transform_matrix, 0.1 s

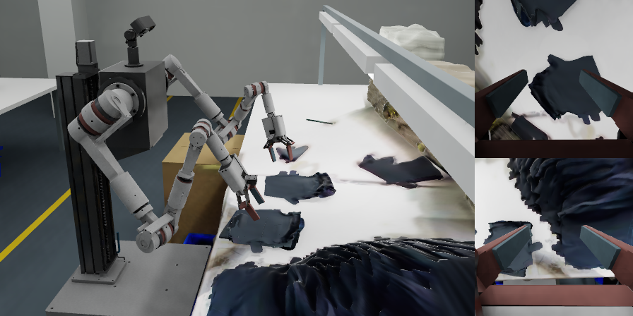R 492 -399 219, 51 9 -85, -11 -98 -17, 77. L 555 161 178, 27 -14 -95, -82 48 -31, 77. Camera 563 -1713 872, -10 93 -34, 99 11 0
right matrix: 0.851 -0.113 0.512 0.492 -0.183 -0.979 0.089 -0.399 0.491 -0.170 -0.854 0.219; gripper: 0.077
left matrix: -0.504 -0.820 0.271 0.555 -0.864 0.483 -0.144 0.161 -0.013 -0.307 -0.952 0.178; gripper: 0.077

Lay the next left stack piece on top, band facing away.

done
